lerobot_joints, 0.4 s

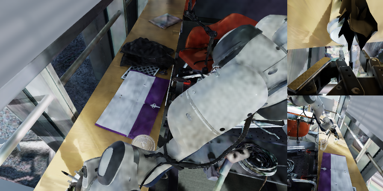R joints 62 69 -25 -72 -48 151 108, 644 505 105, 73 -14 -67, 19 98 0, 32. Camera 356 587 753, 17 -63 -76, -97 -26 0
{"j1.pos": 61.7, "j2.pos": 69.2, "j3.pos": -25.1, "j4.pos": -72.0, "j5.pos": -48.0, "j6.pos": 151.4, "j7.pos": 108.1, "grip.pos": 36}

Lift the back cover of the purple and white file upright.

{"j1.pos": 63.5, "j2.pos": 65.8, "j3.pos": -25.6, "j4.pos": -76.0, "j5.pos": -48.4, "j6.pos": 151.2, "j7.pos": 108.5, "grip.pos": 37}
